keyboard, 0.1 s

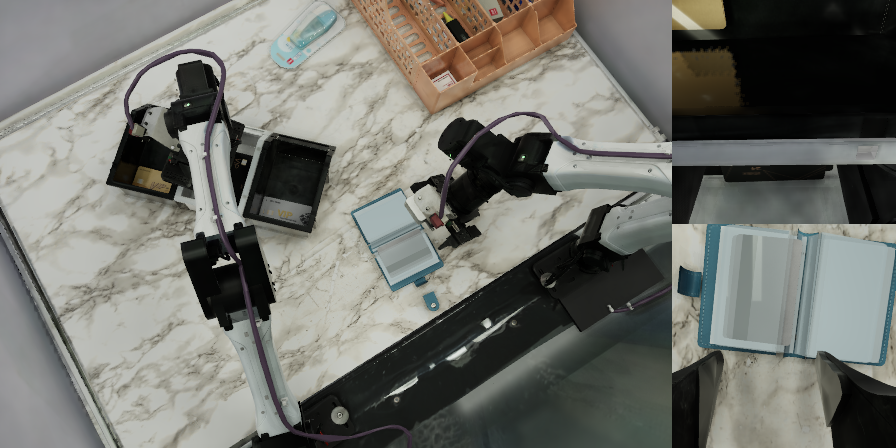R 166 1013 261, -62 67 -41, -55 0 84, 69. L -207 1033 375, -28 96 6, 27 2 96, 87. Camera 1062, 0 97 25, 100 0 0

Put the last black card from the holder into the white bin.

R> d1 L> r15 w1
